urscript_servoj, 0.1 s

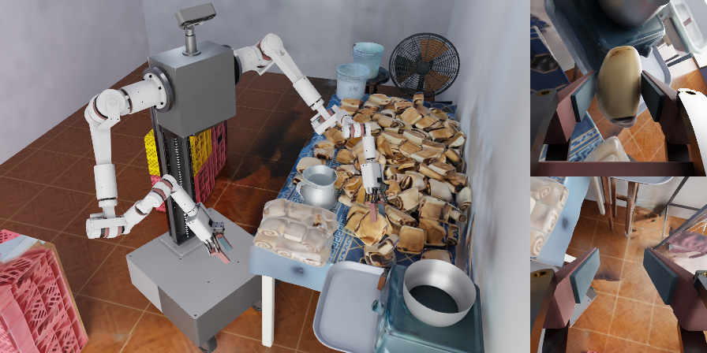R joints 125 -69 -90 -102 42 110 -24, 561 -303 272, 38 32 -87, 64 -77 0, 50. L joints -134 -78 135 -81 -33 65 -45, 822 162 298, 53 -39 -75, -9 -91 41, 46. Torso joints 630. Base. Head 0 52. Camera 1420 -996 1324, -58 59 -56, 71 70 0
servoj([2.1818, -1.2069, -1.5685, -1.7887, 0.7383, 1.9204, -0.4158]) # right
rq_move(92) # right
servoj([-2.3356, -1.3688, 2.3557, -1.4180, -0.5808, 1.1316, -0.7934]) # left
rq_move(104) # left
set_torso([0.630])
set_base([0.000, 0.000, 0.0000])
set_head([-0.0001, 0.9088])

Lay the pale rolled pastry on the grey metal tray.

rq_move(90) # right
rq_move(116) # left
set_base([-0.001, 0.000, -0.0212])
set_head([-0.0001, 0.9061])
